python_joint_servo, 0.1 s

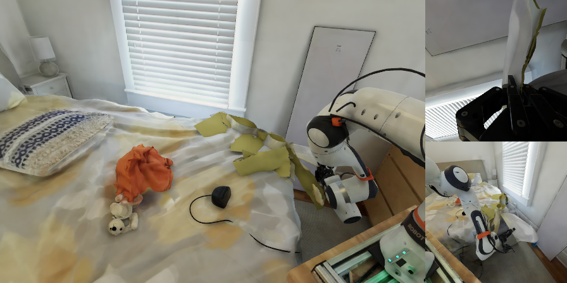R joints 12 86 -23 -115 -148 82 136, 530 -259 -19, 92 -39 5, 16 26 -95, 7. Camera -68 646 712, 75 -35 -56, -40 -91 4
arm.servo_j([0.218, 1.509, -0.394, -1.998, -2.580, 1.428, 2.375])
arm.gripper.move(0.007)

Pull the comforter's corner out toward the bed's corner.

arm.servo_j([0.225, 1.407, -0.422, -2.108, -2.619, 1.396, 2.469])
arm.gripper.move(0.000)
